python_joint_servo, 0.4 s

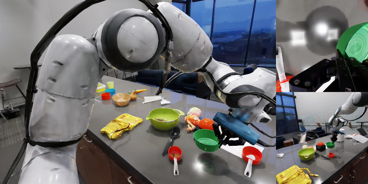R joints -19 21 -6 -105 23 118 -35, 578 -181 95, 1 33 -94, 3 94 33, 3. Camera -34 -334 537, 66 68 -32, 71 -71 -6
arm.servo_j([-0.326, 0.368, -0.099, -1.838, 0.407, 2.052, -0.609])
arm.gripper.move(0.003)

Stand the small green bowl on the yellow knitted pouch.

arm.servo_j([-0.274, 0.276, -0.092, -1.945, 0.418, 2.097, -0.529])
arm.gripper.move(0.000)
